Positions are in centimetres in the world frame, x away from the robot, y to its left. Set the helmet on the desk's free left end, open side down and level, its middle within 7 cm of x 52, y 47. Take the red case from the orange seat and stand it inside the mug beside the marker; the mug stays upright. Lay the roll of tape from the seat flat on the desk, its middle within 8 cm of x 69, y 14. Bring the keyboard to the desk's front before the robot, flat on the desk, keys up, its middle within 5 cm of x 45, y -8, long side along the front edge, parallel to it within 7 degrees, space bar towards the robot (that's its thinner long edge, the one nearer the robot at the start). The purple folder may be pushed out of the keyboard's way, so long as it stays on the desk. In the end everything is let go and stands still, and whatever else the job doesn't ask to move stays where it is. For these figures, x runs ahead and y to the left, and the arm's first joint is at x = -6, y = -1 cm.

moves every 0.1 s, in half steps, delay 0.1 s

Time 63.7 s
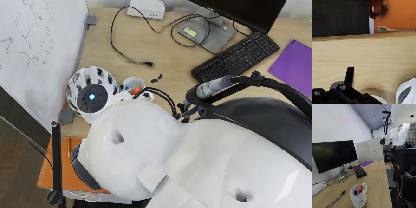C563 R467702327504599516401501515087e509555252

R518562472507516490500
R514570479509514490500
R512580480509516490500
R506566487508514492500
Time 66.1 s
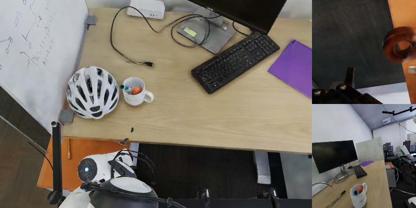C563 R466768318521594528409509541087e482613245

R475524537513502504500
R479520531513502504500
R480516528512504503500
R481514524512504503500
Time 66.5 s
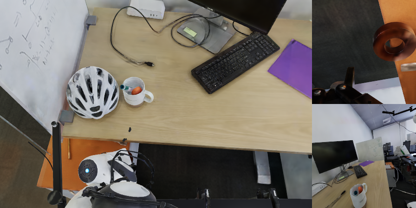C563 R464772322520592533409505541087e482620245

R481514524510504503500
R483512522509502505500e504528499
R486510519508502502500
R489506516508502502500
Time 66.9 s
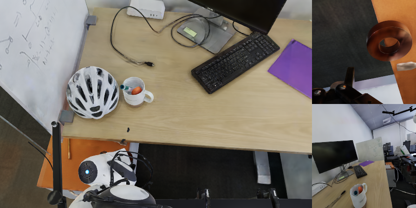C563 R462774325518592536409502542087e482624244

R490502514
R490498512
R491498510
R492496508
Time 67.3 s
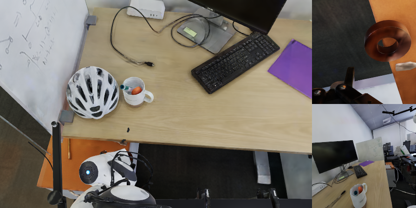C563 R462775326518591537409501542087e482625244

R494498507
R497500503
hold
hold
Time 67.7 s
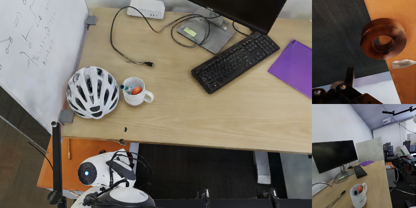C563 R461775326518591539409499542087e482626244

hold
hold
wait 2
R501526498
R499552496496500499500
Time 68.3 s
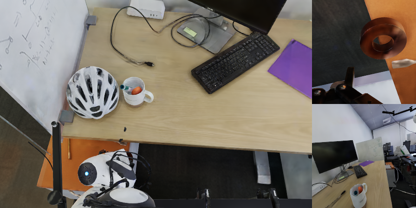C563 R461775327518590539409500542087e483627243

R497578495
R497588497
R496576501
R497568510
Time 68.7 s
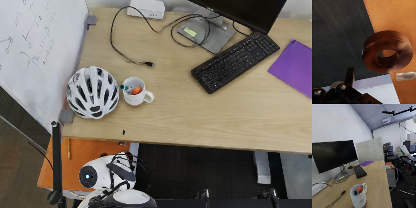C563 R461783325519590538409501542087e484633244

R498556516
R496546522e528542541
R497532520e522526539
R498526520
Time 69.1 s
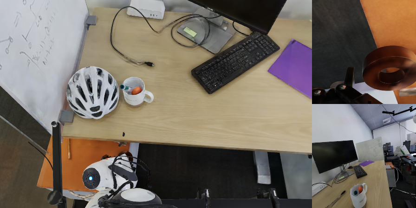C563 R461791326519590539409501541087e487641246

R501520519
R502520515
R502518509
R502516509
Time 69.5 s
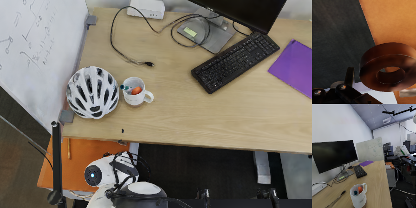C563 R462792329518590539409501541087e489643249

R503514511
R504514514
R504512509495502503500
R501510504495502505500
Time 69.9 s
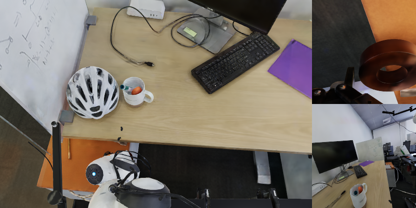C563 R462793331519590540409501541087e490644251

R498508499495502505500
R495508495495502505500
R494506492495502503500
R494506492495502503460
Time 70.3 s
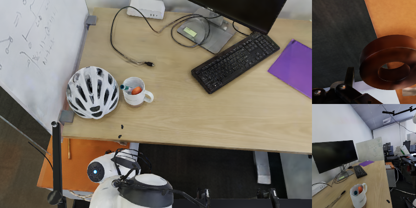C563 R463794333519590539409501541087e491644253

R495504495497502503460
R499502498498500501460
R500500500498500501460
R500500500498500501460
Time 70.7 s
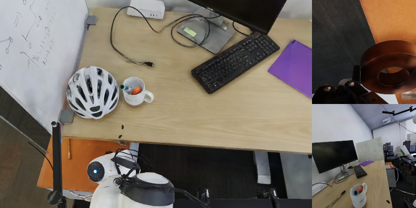C563 R463795332518591538409500542074e492644254

R501500498498500499460
hold
hold
hold
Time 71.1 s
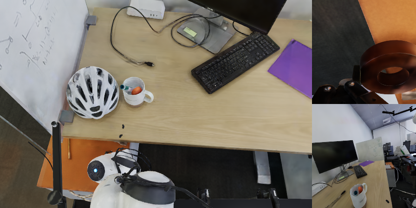C563 R463795332518591537409500543074e492644255

hold
hold
hold
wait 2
R498464491
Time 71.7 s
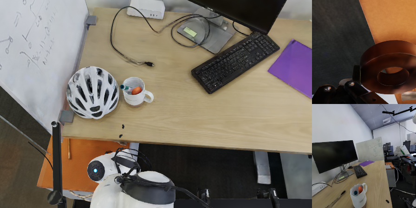C563 R462795332518591537409500542074e492644255

R496428484
R498394468498502499490
R502366455496502499490
R517352426490504497490
